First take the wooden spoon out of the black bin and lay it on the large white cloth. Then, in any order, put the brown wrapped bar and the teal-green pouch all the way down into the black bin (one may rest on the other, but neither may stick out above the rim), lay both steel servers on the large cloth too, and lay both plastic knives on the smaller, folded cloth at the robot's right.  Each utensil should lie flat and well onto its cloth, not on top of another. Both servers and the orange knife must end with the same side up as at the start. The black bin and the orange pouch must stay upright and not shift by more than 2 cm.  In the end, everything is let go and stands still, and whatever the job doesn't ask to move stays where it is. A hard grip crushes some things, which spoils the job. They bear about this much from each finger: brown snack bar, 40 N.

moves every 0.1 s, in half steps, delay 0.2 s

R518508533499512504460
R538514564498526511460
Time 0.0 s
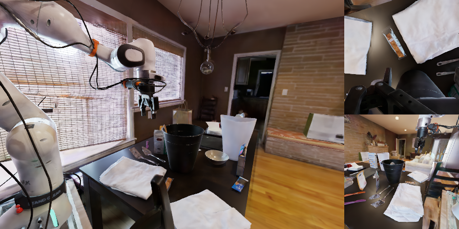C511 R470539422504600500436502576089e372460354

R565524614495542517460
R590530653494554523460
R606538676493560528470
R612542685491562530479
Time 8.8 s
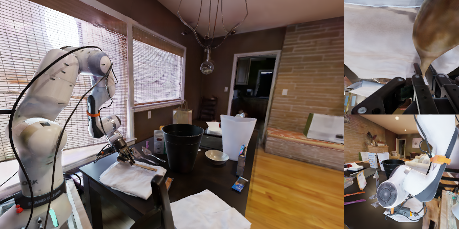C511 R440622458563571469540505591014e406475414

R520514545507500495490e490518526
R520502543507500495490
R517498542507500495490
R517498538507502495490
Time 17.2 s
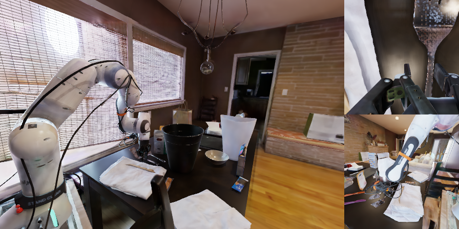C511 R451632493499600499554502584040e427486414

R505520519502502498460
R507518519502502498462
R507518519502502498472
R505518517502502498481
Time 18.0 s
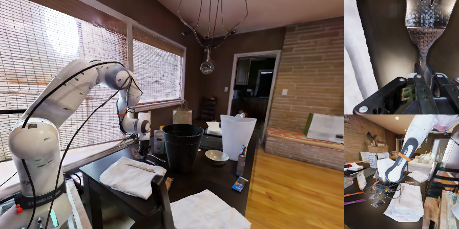C511 R452633495500600499554500584011e428487414

R496518501
R496518499
R496518499
R496518499
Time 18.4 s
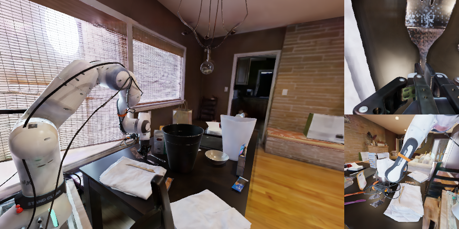C511 R452633496501600500555500584011e428487414

R496518499
R496518499
R496518499
R496518499
R496518499
R496518499
R496518499
R494500491
R493484483
R496438466498496502490
R497390448496494503490
R496352407493486505490
R496326371489478506490
R471354324489478504490
R445392292490480502490
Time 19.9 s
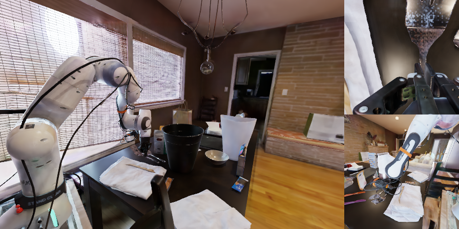C511 R453624493499600500553501585010e426482409

R417438271490484502490
R405468261492486499490
R408494266495488497490
R417512271495488495490
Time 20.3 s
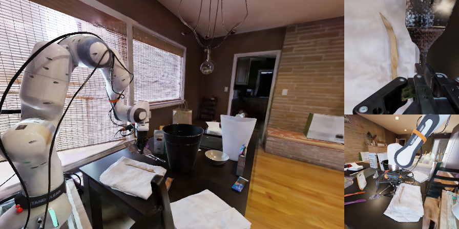C511 R448611470495600496545506589011e414468394

R436542296497492492490
R455566325499494492490
R474572375499496494490
R489572415
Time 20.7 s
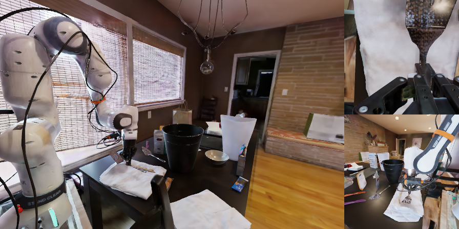C511 R435616443495600493541508591011e401461385

R496560454
R498550478
R498534488
R499516496
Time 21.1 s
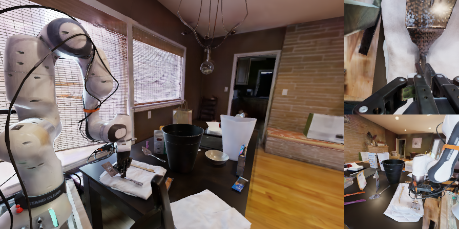C511 R433626430498600493539507592011e406462386

hold
hold
R500496498
R499496496
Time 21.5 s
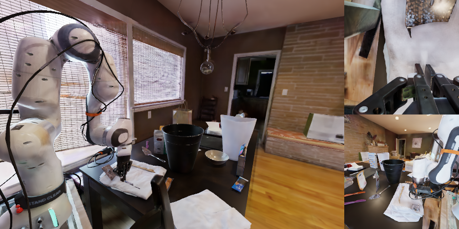C511 R433629430497600493540508591011e412465387

R499496496
R501496494
R501496494
R501496494
